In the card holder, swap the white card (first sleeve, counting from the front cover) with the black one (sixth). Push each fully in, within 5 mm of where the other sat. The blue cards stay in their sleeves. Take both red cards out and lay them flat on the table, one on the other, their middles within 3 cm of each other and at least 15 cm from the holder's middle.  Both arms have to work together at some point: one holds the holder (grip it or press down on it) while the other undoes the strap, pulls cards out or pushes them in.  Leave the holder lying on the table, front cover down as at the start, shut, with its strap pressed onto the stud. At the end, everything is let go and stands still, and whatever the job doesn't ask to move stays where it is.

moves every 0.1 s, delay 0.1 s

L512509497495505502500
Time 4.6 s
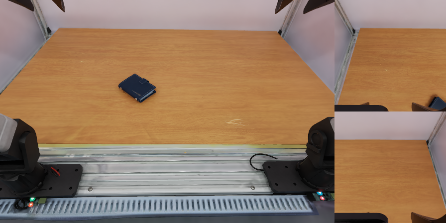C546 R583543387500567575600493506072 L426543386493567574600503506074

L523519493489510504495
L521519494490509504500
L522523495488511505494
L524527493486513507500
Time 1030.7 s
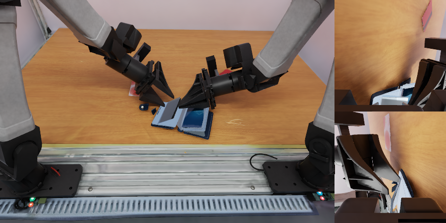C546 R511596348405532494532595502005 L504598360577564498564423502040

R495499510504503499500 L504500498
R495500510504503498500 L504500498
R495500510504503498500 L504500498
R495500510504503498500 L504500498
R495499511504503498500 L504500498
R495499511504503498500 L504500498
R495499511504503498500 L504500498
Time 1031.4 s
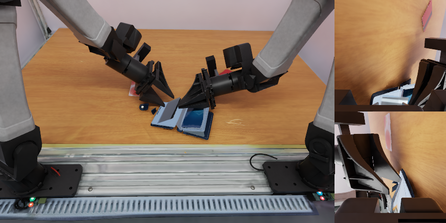C546 R510596348405532494532595502005 L504598360577564498564423502040

R495499511505503499500 L504500498
R495499511505503499500 L504500498
R495499511505503499500 L504500498
R495499511507505499500 L504500498
R495499511509506499500 L504500498
R495500511510507498505 L504500498
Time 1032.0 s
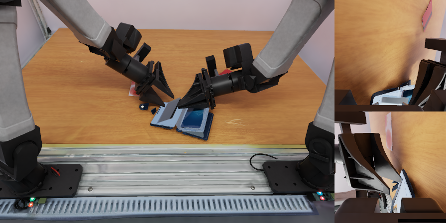C546 R510595348405531494531595504005 L504598360577564498564423502040

R496500512510509497505 L503500499
R496500513511510497505 L503500499
R496499515512511497500 L503500499
R496497516513512497500 L503499499
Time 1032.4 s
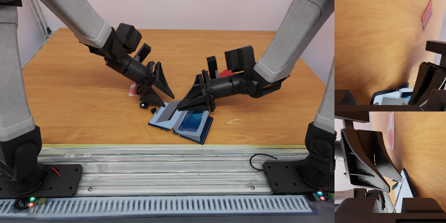C546 R510596347405531498531595508007 L504598360577564497564423502040

R496496517514513497500 L503499500
R496496518514513496500 L503499500
R496496518514514496500 L503499500
R497496519513512497500 L503499500
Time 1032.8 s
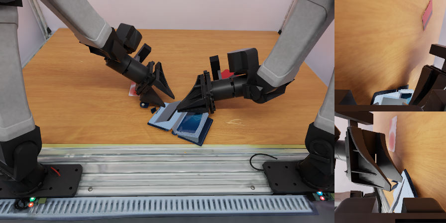C546 R510597346406532505533593514007 L504598360577564497564423502040

R497496519510510498500 L502499500
R497495520508509498500 L502499500
R498495519508508498500 L502499500
R498495520508508498500 L502499500
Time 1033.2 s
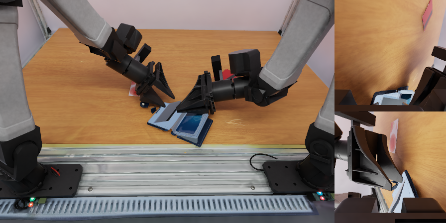C546 R510597346406533509534593516007 L504598360577564497564423502040

R497495520508508498500 L502499500
R497495520508508498500 L502499500
R498495520507508498500 L502499500
R498495520507508498500 L502499500
R497495520508508498500 L502499500
R497495520508508499500 L502499500
R498495520507508498500 L502499500
R498495520507508498500 L502499500
R498495520507508498500 L502499500
R499495520507508499500 L502499500
R500495520507508499500 L502499500
R501496520507508498500 L502499500
R502496520507508498500 L502499500
R503496520507508498500 L502499500
R504496520507508498500 L502499500
R504496520507507499500 L502499500
R504496519507507499500 L502499500
R504496519507507498500 L502499500
R503496519507507498500 L502499499
R503496519507507499500
R503495519507507499500
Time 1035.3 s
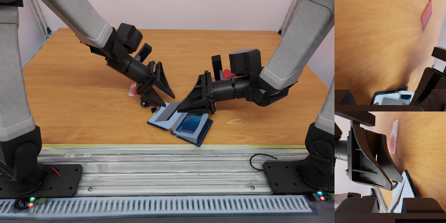C546 R510597346406533509534593517007 L505598360577564497564423502040

R503495518507507499500
R502495517507507499500 L500499498
R501497514505505499500 L500499496
R501498512504505499500 L500499496
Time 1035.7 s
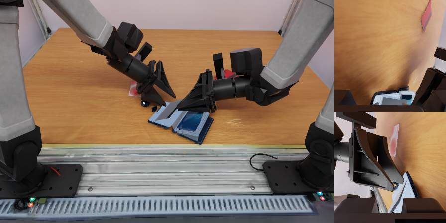C546 R510596348406533512535592519007 L505598361577564498564423501040

R501498512504504499500 L499499496
R501498512503504499500 L499499496
R501498512503504499500 L500499496
R501498512503504499500 L500500496
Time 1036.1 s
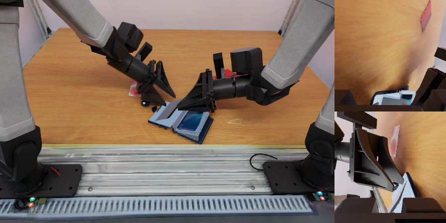C546 R510596348406533512535592519007 L505598361577564498564423501040

R500498511503504500500 L499500496
R500498511503504500500 L499500496
R500498510502504500500 L499500496
R500498510502504500500 L499500496
R500498510502504500500 L500500496
R500498510502504500500 L500500496
R500498510502504500500 L499500496
R500498510502504500500 L500500496
R500498510502504500500 L499500496
R500498510503504500500 L500500496
R500498510502507500500 L500500496
R500498510502509500500 L499500496
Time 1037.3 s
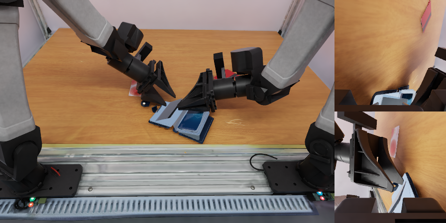C546 R510596348407533513535592520007 L505598361577564498564423501040

R500499510501512499500 L499500496
R499499509501513499500 L499500497
R499499509500513499500 L499500497
R499500508499513499500 L499500497
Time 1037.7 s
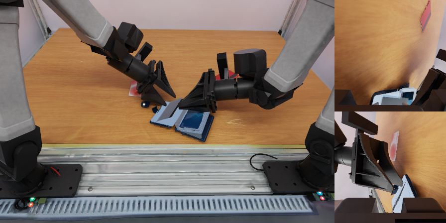C546 R511596349408533521537591519007 L505598361577564498564423501040

R499500508499514500500 L499500497
R499500508499514500500 L499500497
R499500508498514500500 L499500497
R499500508498513500500 L499500497
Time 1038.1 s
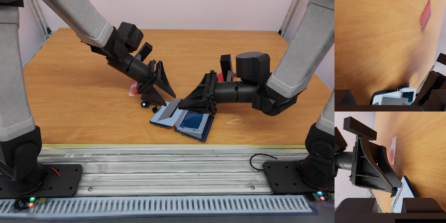C546 R511596349410533530539591517007 L505598361577564498564423501040

R499500508499513500500 L499500497
R499499505499512500500 L499501498
R497497496497508502500 L495507507503496504500
R496496490496505503500 L493510511504495506500
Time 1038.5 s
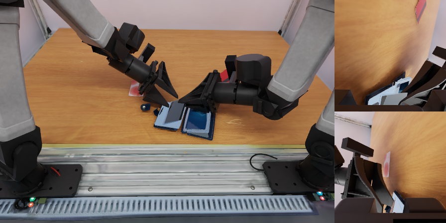C546 R512597354419535546545589512009 L507595357580559491559420502040

R495495487496504504500 L493510512505494506500
R494495486496503505500 L494510513505495506500
R494496485496500505500 L494509513505495506500
R495498484495497504500 L496507512505496505500
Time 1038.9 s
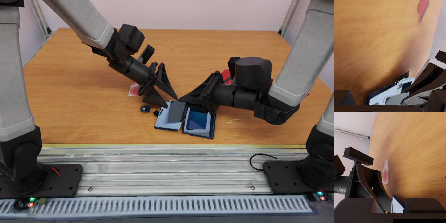C546 R512597355424534556546589508009 L506596357579560491561421503040

R494499482494494503500 L497505509504497504500
R493499480494492504500 L498503507503498503500
R492498479495491504500 L499501505503499501500
R492498478495490504500 L499500504
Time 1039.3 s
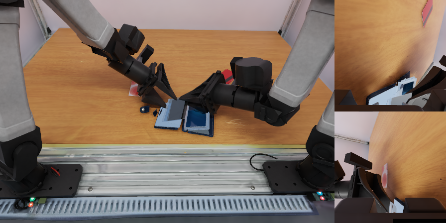C546 R513597356427534559546588506009 L506598358577563494563423502040

R492498480496491504500 L499500504
R492497484497491503500 L499499503
R493497487498492503500 L500499503
R495498490498494502500 L500499503
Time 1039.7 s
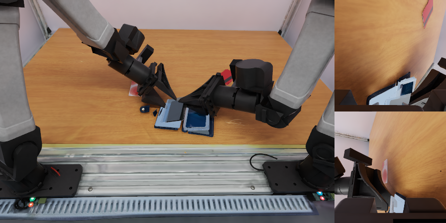C546 R512597353425535556545589505009 L506598358577563495564423502040

R496498492499495501500 L499499503
R498499496 L499499502
L500499502
hold
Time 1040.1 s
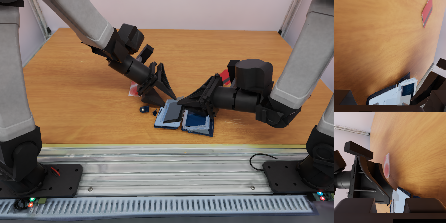C546 R511596351421534552543590505009 L506598359577563495563423502040

hold
hold
R502499500
R503499499
R504498499
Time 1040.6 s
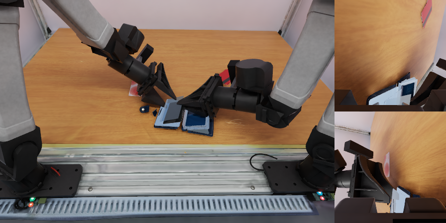C546 R511596350421534551543590506009 L506598359577563495563423501040

R505499498
R505500499
R504501500
R503502502
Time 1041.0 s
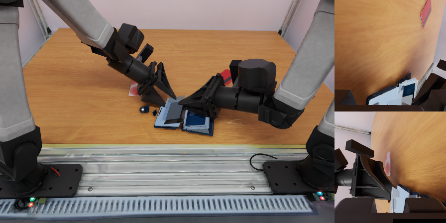C546 R511595349421534551542590506009 L506598359577563496563423501040

R503502502
R503503502
R503503502
R503504502500501500491
R503505502500501499491
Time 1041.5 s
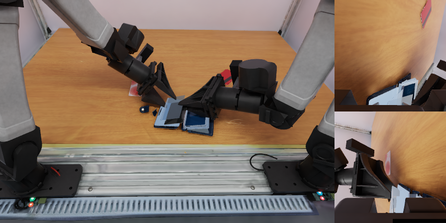C546 R512595349421534551542590506005 L506598359577563496563423501040

R501503502
R501503502
R501503502
R501502502
R501503502
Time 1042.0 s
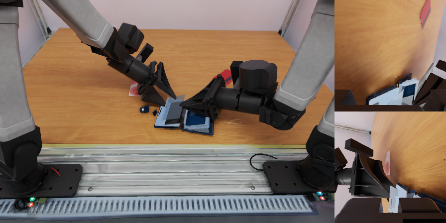C546 R512596349421534551542590506001 L506597359577563496563423501040

R501502502
R501502502
R500501502
hold
